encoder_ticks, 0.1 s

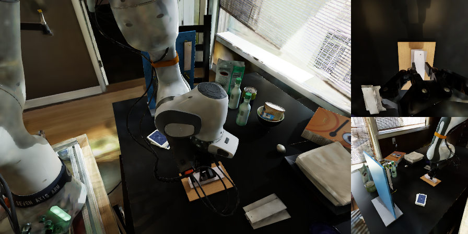R joints -6 24 -7 -147 19 169 -17, 413 -113 45, -2 2 -100, 20 98 2, 31. Camera 160 -400 626, 37 66 -65, 86 -51 -2
1985,2321,1973,380,2260,3974,1850,31

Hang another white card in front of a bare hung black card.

1975,2276,1970,424,2301,3801,1885,0
